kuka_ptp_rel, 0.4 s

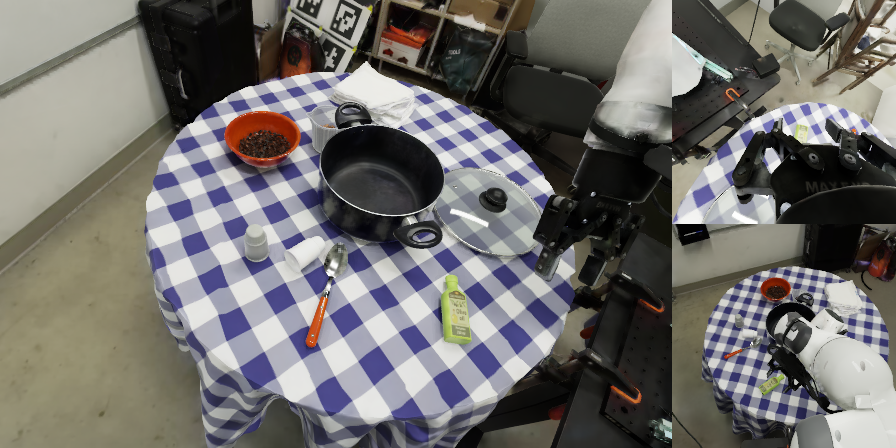R joints 3 -9 0 -151 38 119 18, 335 132 200, -28 54 -80, 68 70 23, 71. Camera 456 516 573, 32 -50 -80, -75 -65 11

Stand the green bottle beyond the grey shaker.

PTP_REL {A1 0.67, A2 19.69, A3 1.17, A4 9.75, A5 9.11, A6 -2.82, A7 2.29}
